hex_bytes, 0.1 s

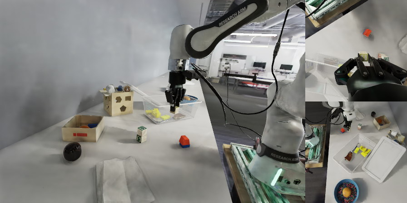R 121 221 644, 3 100 -5, -67 -2 -74, 30. Camera 358, 2 29 96, 100 -8 0

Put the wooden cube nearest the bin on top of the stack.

7C68AF7E77FF7FC7F7FF2
